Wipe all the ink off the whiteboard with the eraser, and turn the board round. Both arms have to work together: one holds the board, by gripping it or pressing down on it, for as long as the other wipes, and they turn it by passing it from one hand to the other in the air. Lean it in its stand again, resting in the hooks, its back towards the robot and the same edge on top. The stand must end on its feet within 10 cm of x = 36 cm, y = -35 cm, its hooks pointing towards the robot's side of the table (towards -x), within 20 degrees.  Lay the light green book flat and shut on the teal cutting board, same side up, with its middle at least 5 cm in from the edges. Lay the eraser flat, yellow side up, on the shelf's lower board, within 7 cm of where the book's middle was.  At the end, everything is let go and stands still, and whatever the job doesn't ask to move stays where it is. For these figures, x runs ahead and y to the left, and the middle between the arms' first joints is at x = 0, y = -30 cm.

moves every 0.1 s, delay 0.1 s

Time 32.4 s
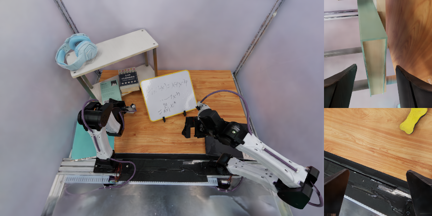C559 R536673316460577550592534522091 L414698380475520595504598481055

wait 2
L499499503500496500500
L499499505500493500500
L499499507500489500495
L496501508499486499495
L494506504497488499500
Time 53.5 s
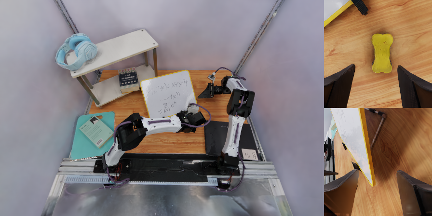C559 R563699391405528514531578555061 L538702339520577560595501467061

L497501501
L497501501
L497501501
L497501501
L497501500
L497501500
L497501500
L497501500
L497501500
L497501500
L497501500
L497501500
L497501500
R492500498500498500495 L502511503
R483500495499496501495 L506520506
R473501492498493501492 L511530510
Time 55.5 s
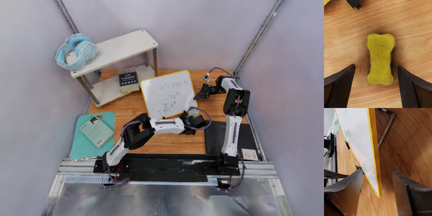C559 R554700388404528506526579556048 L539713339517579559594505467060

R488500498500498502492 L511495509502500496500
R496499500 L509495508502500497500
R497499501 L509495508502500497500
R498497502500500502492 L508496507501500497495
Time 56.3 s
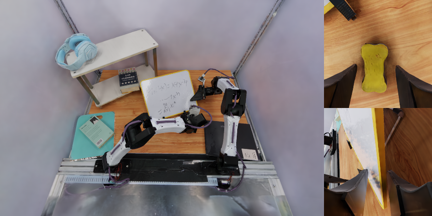C559 R549701386404528502524580555030 L542712342519577560595501468053

R499497502500500502492 L500500499500501500492
R499500501500500502492 L499501499500501501492
R499502500500500502492 L499501499500500501492
R499503499499500501492 L499501498500500501492
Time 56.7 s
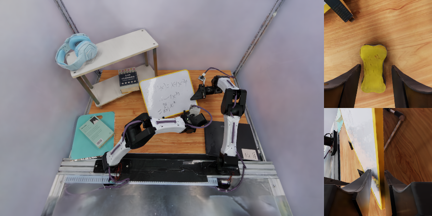C559 R549699387404526502523580556019 L542712342520577561595501468040

R500504500499500501492 L499501499500500501492
R500505500499500500492 L499501499500500501492
R501508500500500498493 L499501499500500501492
R501510500500500497493 L499501499500500500492
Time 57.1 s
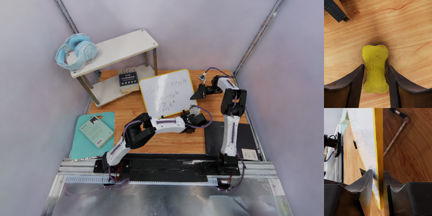C559 R549697387403523503521581555016 L542712342519577561595501468029

R502510500500500497495 L499500499500500500492
R501509499499500498506 L498500500500500500492
R501509498 L499500499500500500492
R502509498 L499500500500500500495
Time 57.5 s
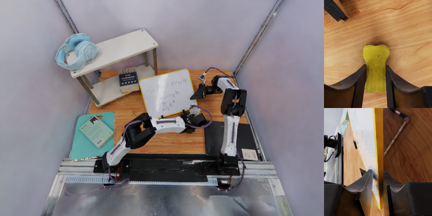C559 R548697387403523503521581555016 L542712342519577561595501468024

R502508498499499497500 L499500499500500500495
R502507498499499497500 L497491498500500500506
R502507498499499497500 L496484497
R502506499499499497500 L494479496
R501506499 L493475496
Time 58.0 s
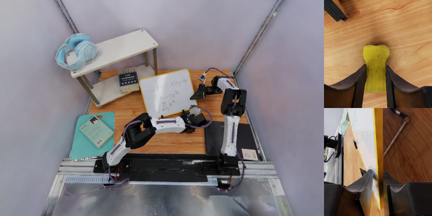C559 R548698387403522503520581555016 L542712342519577560595502468024

R501505499 L494471496
R502504500 L495469496
R502502501502499497500 L497468497
R501502501502499497500 L499468497
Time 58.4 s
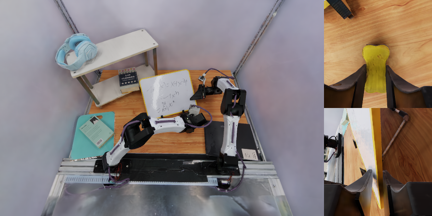C559 R548698387403523503520582554017 L540710341517578560595504468024

R501502500 L500468497
R501502500 L501467497501500497500
L502469498501500497500
L503470499501500496500
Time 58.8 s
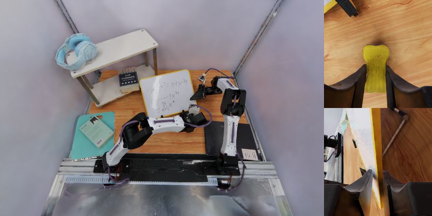C559 R548699387403523502521581554017 L539708341516579559595505468024

L503473498502500496500
L503475498502500496500
L503476498502500496500
L503476498501500496500
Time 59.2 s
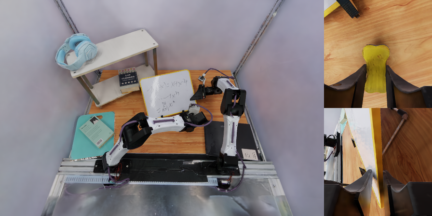C559 R549699387403524502522581554017 L539706341516579559595505468024

L503478499501500496500
L503484499501500497500
R500498500500500500506 L503494499
L501503499
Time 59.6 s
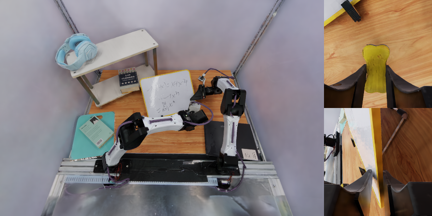C559 R549699387403525502522581555018 L540699341520577561595501468024

L499506499
R499496501 L499506500
R499496501 L500506500
R499495501 L500506500
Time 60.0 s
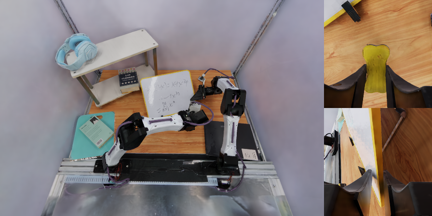C559 R549700387404526502523581555018 L540700340520577561595501468024

R499496501 L500505500
R499496501 L500505501
R499496501 L499505500
R499496501 L500505500
R499496501 L500505500
R499496501 L499505501
R499496501 L500505500
R499496501 L500503500
R499496501
R499497501
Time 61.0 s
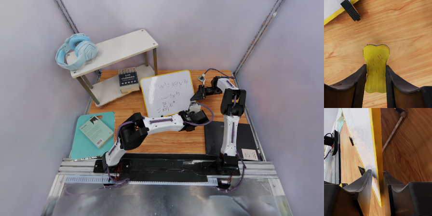C559 R549700387404526502523580555018 L540701340519577560595502468024

R499497501
R499497501
R496497498503501504500 L495491503504500499500
R494497495506503507500 L489484505508500498500
R491497487505503508500 L484478509512499497500
R490496483504503509500 L480471511515500496500
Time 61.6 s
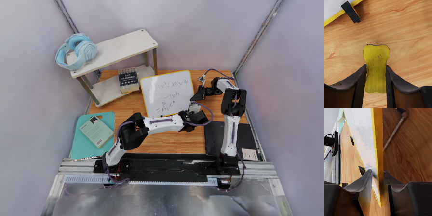C559 R548700384403524504521580556017 L537702341517576563595504469024

R489495483503503509500 L481463517518500494500
R487495482502503510500 L482462521520500493500
R485494480501502511506 L480467523521500493500
R484493481501502511500 L479472523521500494500
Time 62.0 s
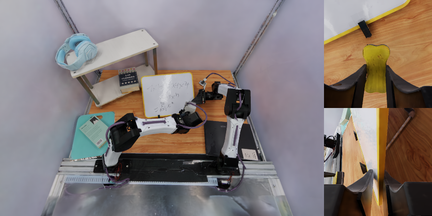C559 R547701378402519508520580557014 L532695344520566573595505469024

R484492482501501511500 L476473523520500494500
R485490482501500510506 L476470523520499493500
R487488485502499509500 L475468522521499493500
R489488485501499509500 L475469521521499492500
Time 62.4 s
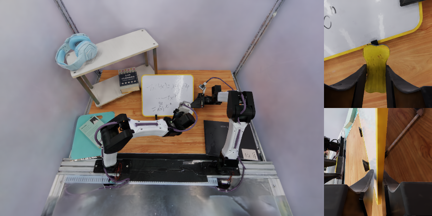C559 R544701373402515511519581556012 L525694347521555581595508470024

R489487485502498509506 L476476522520499493500
R490486484502498509500 L476483523520498494500
R490486485502497508500 L480488524518498495500
R492486486503496507506 L484491521516498495500
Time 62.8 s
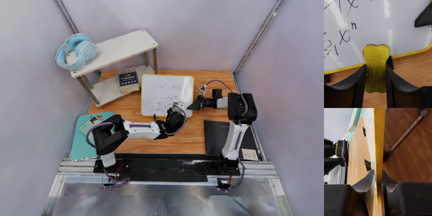C559 R542701369402510514516582555009 L516693353521541589596510473024

R493485487503496506500 L488490519514498495500
R494486488503495505500 L491492515511499496500
R495490486502495505500 L493496509508499498500
R495493485501495504506 L494500505505500500500
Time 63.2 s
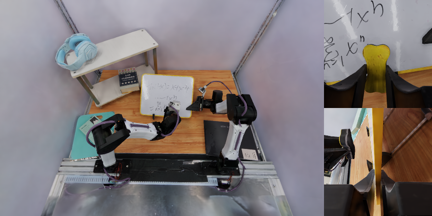C559 R540700368401508515515582555008 L515690357521531593597507476024

R496496482500495504500 L494501503503500501500
R496499481499495503500 L493503501
R496501481498495503500 L493504501
R496502481497495503500 L493505500
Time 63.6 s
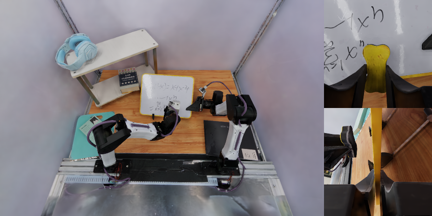C559 R540699367401507515514582555007 L515689358521528594597507476024

R496501482498495503500 L494504501
R496501484498495503506 L496502501
R496501485499495503500
R497502486499495502500
